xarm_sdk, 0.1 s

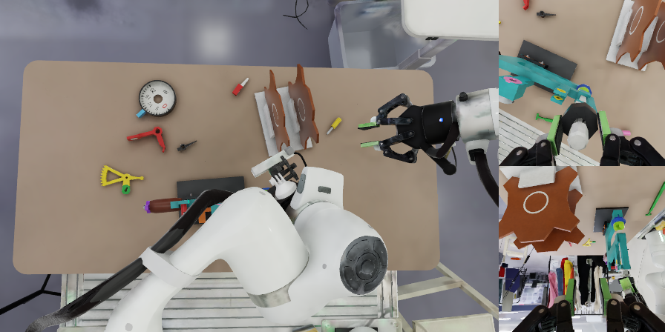R 598 -277 307, -6 75 -66, -100 -9 0, 27. L 472 -93 287, 22 16 -96, 57 -82 0, 41. Camera 476 10 1020, 8 -6 -99, 0 -100 6
right.set_servo_cartesian([598.4, -277.3, 307.4, -179.8, 48.6, -85.0])
right.set_gripper_position(284)
left.set_servo_cartesian([472.3, -93.0, 286.6, 180.0, -15.9, 35.1])
left.set_gripper_position(425)

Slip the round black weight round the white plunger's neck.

right.set_servo_cartesian([598.5, -277.2, 307.3, -179.8, 48.6, -84.9])
right.set_gripper_position(289)
left.set_servo_cartesian([471.3, -93.2, 280.9, 179.9, -15.8, 35.0])
left.set_gripper_position(6)
